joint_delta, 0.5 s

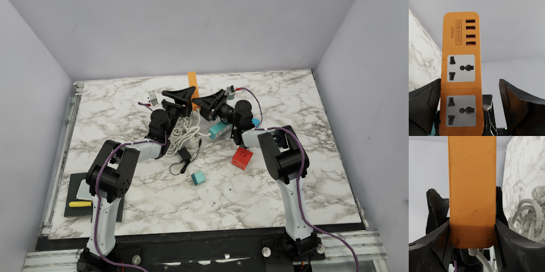R joints 18 136 78 63 -34 88, 523 -12 138, 63 77 7, 8 2 -100, 50. L joints -25 134 77 62 -2 -88, 557 6 153, 91 -41 8, -9 -1 100, 76. Camera -3 -21 889, 45 -1 -89, -6 -100 -1

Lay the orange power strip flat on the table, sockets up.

R500499500495502500458 L502545564473503498490
